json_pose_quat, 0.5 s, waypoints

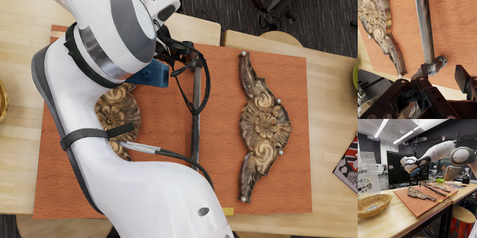R 658 33 142, -9 -65 -76, 28 72 -64, 44. Camera 449 193 732, 12 -24 -96, -5 -97 24
{"arm": {"position": [0.658, 0.033, 0.142], "rotation": [0.009, 0.147, 0.926, -0.347], "gripper": 0.044}}

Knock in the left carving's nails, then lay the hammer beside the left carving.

{"arm": {"position": [0.652, 0.010, 0.151], "rotation": [0.033, 0.056, 0.910, -0.410]}}
